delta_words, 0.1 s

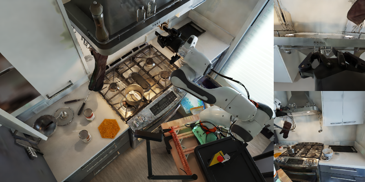R 131 721 796, -64 -4 77, -77 4 -64, 56. Camera 1517, 0 87 49, 100 0 0

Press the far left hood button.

R right 10 down 13 near 5 tipnear 3 ccw 1 open 4
